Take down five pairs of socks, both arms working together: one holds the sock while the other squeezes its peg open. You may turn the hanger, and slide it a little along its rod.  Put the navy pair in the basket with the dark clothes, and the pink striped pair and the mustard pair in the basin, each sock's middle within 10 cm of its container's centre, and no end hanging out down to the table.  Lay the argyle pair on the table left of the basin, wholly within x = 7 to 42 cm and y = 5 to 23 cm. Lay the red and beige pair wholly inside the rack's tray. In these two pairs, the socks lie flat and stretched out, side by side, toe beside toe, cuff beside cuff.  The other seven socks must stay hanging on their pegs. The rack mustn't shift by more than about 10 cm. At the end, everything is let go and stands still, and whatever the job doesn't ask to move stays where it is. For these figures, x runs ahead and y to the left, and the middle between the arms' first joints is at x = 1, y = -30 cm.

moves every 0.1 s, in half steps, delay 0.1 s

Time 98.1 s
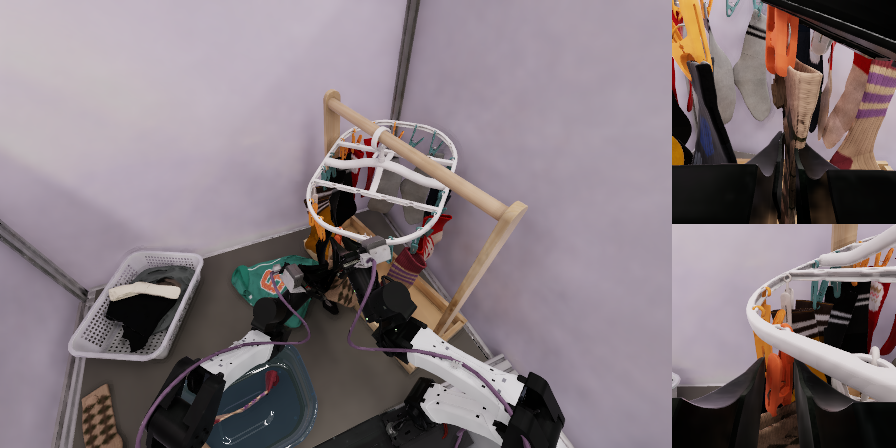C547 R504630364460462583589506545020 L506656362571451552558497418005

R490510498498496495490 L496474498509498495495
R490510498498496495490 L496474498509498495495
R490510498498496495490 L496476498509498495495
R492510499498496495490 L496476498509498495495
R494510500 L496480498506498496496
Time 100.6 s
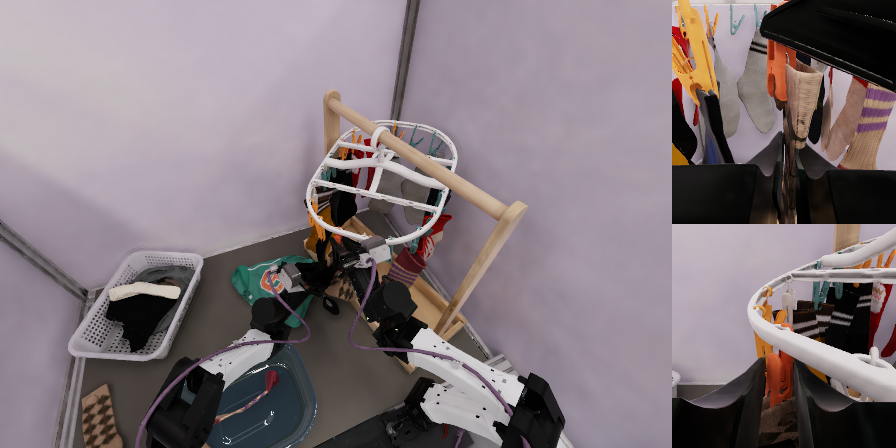C547 R504630364459462583589504546020 L505652362569447550558499419005

R498504499 L500506500
R498504499
hold
R495498496 L501506498
R494492493 L499512497
R492486492 L497518497
R489482489 L497522497
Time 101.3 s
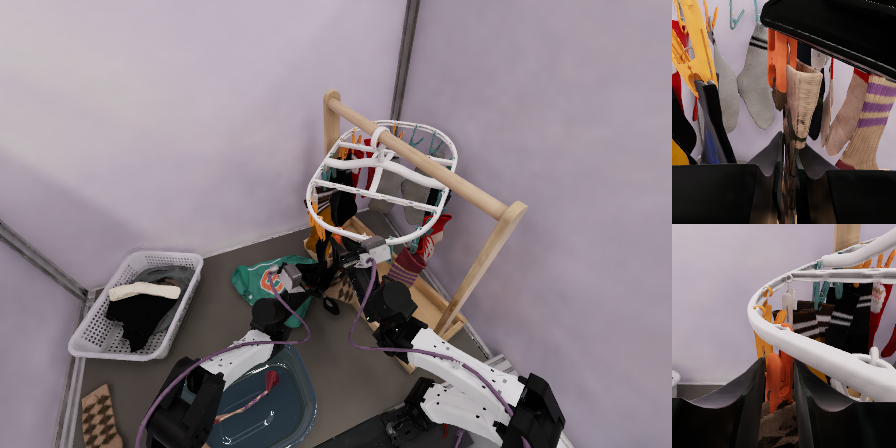C547 R504630364459462583589504546020 L505655362569449551558498419005

R489482489 L474506478
R494480489 L452494460505500498495
R497480492 L428482444508500497496
R499480493 L431442447516502492496
R498480495 L427404441524498490496
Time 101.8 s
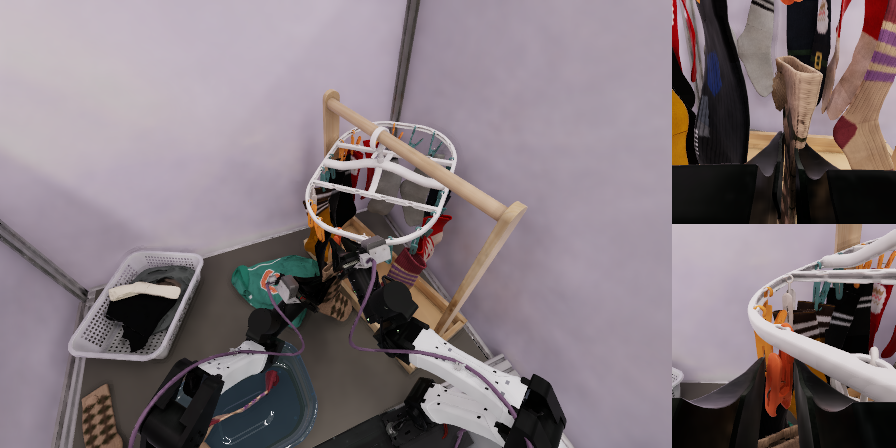C547 R504629363458463583588505547020 L498666357570457557560493420005

R498480495 L429398436524496490496
R496480494 L426416428518494494495
R500476489503508503490 L424412432514486497496
R502472484503516503490 L424412438511478500496
R506468481503522503490 L431416447507474503495
